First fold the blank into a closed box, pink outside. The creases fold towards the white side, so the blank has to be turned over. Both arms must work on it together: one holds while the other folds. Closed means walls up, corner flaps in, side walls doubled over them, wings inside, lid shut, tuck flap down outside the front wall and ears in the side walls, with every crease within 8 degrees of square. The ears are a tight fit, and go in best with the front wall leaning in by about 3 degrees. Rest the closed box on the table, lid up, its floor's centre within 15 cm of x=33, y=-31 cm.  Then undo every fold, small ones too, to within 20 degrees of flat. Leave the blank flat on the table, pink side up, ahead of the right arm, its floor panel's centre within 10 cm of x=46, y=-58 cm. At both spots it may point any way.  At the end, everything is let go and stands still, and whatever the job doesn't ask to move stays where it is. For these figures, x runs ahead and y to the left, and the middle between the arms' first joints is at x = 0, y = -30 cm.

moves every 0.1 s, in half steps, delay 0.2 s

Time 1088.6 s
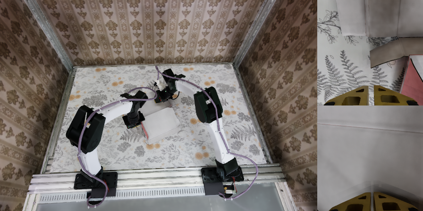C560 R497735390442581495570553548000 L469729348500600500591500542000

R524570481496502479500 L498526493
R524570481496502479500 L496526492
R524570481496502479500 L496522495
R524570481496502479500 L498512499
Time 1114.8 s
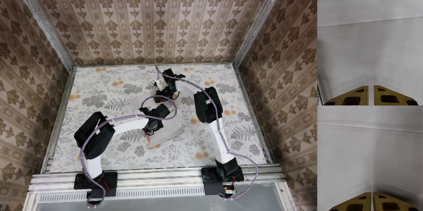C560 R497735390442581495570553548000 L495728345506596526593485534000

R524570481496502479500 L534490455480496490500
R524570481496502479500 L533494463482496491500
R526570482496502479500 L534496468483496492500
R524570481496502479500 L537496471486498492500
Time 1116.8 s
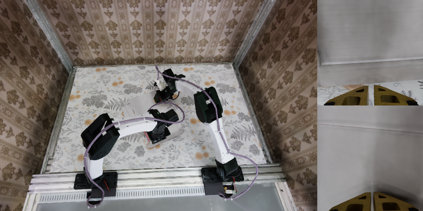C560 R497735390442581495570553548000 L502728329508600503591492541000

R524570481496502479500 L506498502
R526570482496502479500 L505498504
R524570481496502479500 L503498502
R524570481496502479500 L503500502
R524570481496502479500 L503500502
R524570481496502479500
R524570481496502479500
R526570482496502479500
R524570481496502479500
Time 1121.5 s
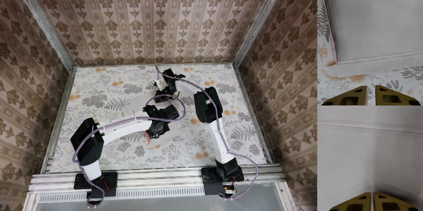C560 R497735390442581495570553548000 L499711333505598521593488533007

R501498498501500496500 L400458560532510517508
R497486500501500498500 L404466558532512517505
R496470502 L413466565535512514509
R495454504 L421466571537514511509
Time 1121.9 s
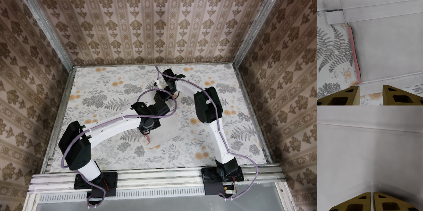C560 R497734390442581495570553548000 L484706341498594533595491529017

R494446501 L426468572538514509505
R496440499 L424470570540514510509
R498436496 L427468570541514509509
R498432496 L430468570541514509505
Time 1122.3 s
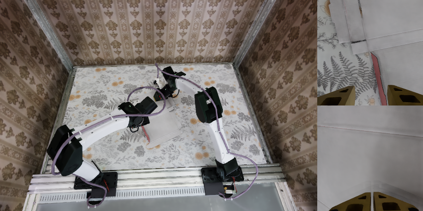C560 R497730391442581495570553548000 L472707349495590543597494524029

R492434477507502498500 L429468571542514507509
R487436458511504498500 L430470573544514508509
R484434445514508495500 L433468569544514508505
R473424447520510497500 L433468569546514509509
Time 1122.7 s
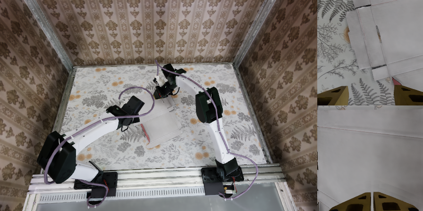C560 R497726390443582493571553547000 L461709355493585552598496519040

R466418459527512498500 L431466571548514509509
R473426467526514499500 L435466569547514508505
R478440466527518498514 L437466570548516506509
R478450463525520497507 L441464571549518505508
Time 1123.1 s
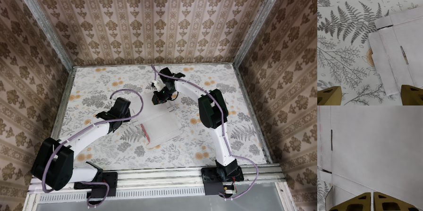C560 R494720377447584495573549548000 L446714362490577563599500516051

R478456463524520498500 L444462568549518505500
R473458462526518499500 L445458569551520506509
R475464463527520501505 L445458573554520508509
R478468466527520501505 L444464571550520510505
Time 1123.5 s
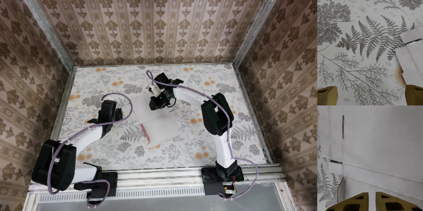C560 R492719367450587501577544547004 L434718367490569572599502512063

R477472468529520502507 L443470569549520512509
R475476471529520505500 L441464568552520511509
R476478472529522505500 L444458568553520513505
R475480471529522505505 L466446555547518511509
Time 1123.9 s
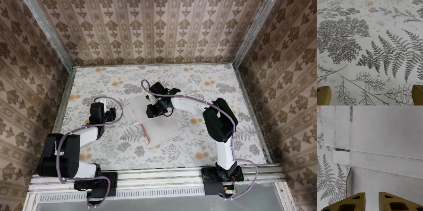C560 R489721357454589507580538547012 L422723373490560580599504510076

R475478473529522505500 L491432546541518509509
R477476478528522506500 L505426536536514509505
R482468497526520509500 L505440526528510506500
R486466502524520511500 L500450520522506507509
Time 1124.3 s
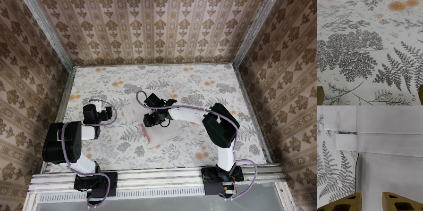C560 R486725347458590513583532547017 L418723378493550586600505505084

R486464505524520511500 L500456517519506504509
R486466499523518510500 L499462514516504505505
R482466497522514511500 L497470510513502502500
R486466499520514510500 L496478505509500502500
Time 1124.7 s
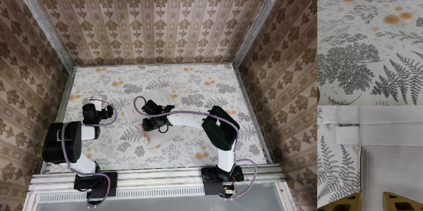C560 R485727344460590518585529545017 L418719379495545589600506503093

R488464503520514510500 L496486502
R488464503520514510500 L497492500
R489464502519514512500 L500494500
R490464503519514512500 L500496500
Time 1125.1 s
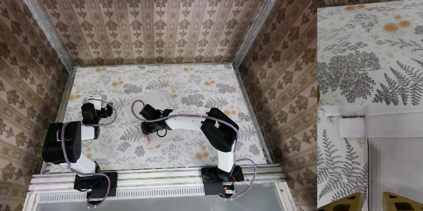C560 R484728342461590521585527545017 L418717380495542591600507502093

R491462508518514513508
R492458514518512513508
R492456517516512512505
R491454516516510512500
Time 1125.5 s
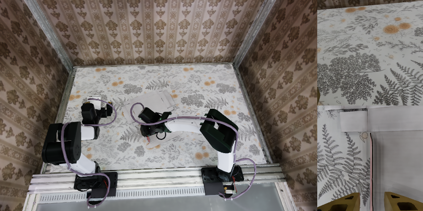C560 R484730340462590522586526544022 L418716380495541591600507502093

R492456514516510512500
R493460512514508511500
R494474511510506507505
R497492508505504504505
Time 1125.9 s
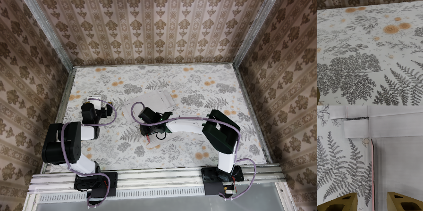C560 R483725341459587528586527543025 L418716380495541591600507502093

R500504503
R501506498
R502506497
R501506498
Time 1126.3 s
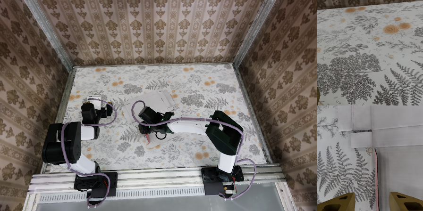C560 R483723343458585531587528542029 L418716380495541591600507502093

R500506497
R500504497
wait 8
R492510507502500494500
R486516515504500488500
R480522523508500483500
R480524530510502480500
R490518523508500483500
R501510516505500486500
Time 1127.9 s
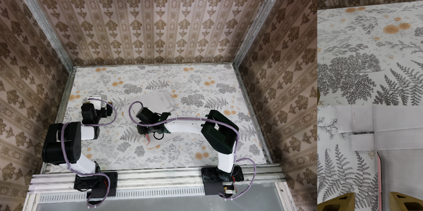C560 R479726344461586532588524542029 L418716380495541591600507502093

R507504510504500488500
R506502509503500490500
R503502510503500490500
R500512513502498491500
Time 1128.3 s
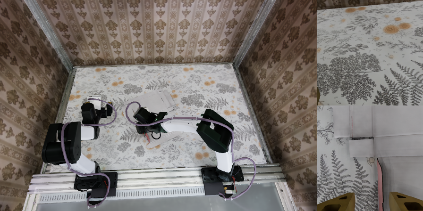C560 R479727345463587534588521542029 L418716380495541591600507502093

R498522513503498492500
R500528510
R498524513
R494516515
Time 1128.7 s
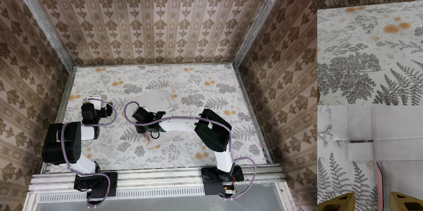C560 R479730346466588534589518543029 L418717380495542591600507502093

R490512517503502502495
R486510519502502504495
R483508522504502505500
R484504521504502505500
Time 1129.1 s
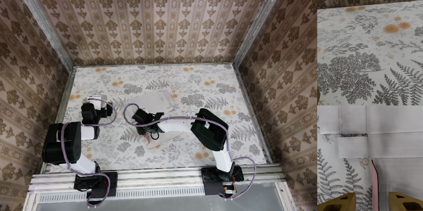C560 R479733346468589532589516543025 L418717380495542591600507502093

R487500518504500505500
R489496514504500505500
R489494514504500505500
R489494514504502505500
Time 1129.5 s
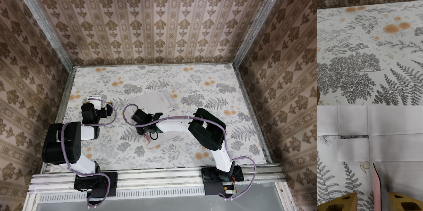C560 R478734346468589533589516543025 L418717380495542591600507502093

R489494514504502505500
R492496511
R496498509
R500500507
R504502505
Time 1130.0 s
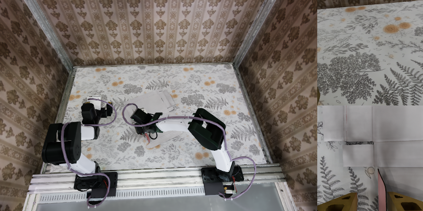C560 R477734347466588534588517543025 L418717380495542591600507502093

R504500505
R503500502
hold
hold
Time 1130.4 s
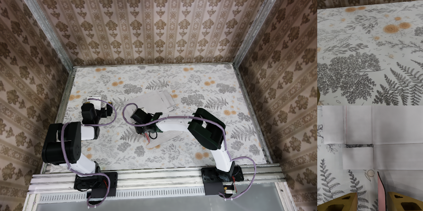C560 R477734348466588534589517543025 L418717380495542591600507502093

hold
R500500500500500500475
R501500498500500500475
R501500498500500500491
hold
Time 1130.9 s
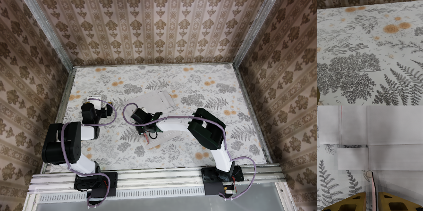C560 R477734348466588534589517543002 L418717380495542591600507502093

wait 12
R501486498
R503470500501500498499
R503456500
R504442501501500496499
R507414500503500492499
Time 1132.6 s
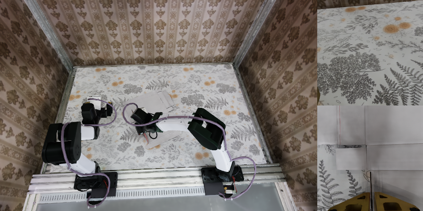C560 R477734348467588534589517543001 L418717380495542591600507502093

R510388500507498490499
R517372498508498489499
R524370495508498486499
R537380491510498480499
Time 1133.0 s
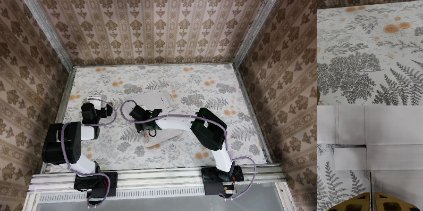C560 R477724350470588536590513542001 L418717380495542591600507502093

R551392486509498474499
R562398481509496472499
R564396481510496470499
R566392485510498470499
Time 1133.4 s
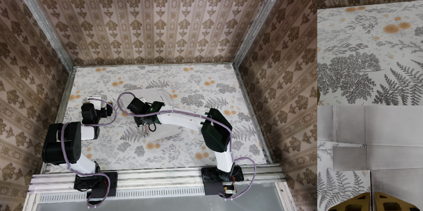C560 R481710350477588540591504542001 L418717380495542591600507502093

R568390483510498470499
R576398485510498470499
R588408484510496470499
R595414484511496468499
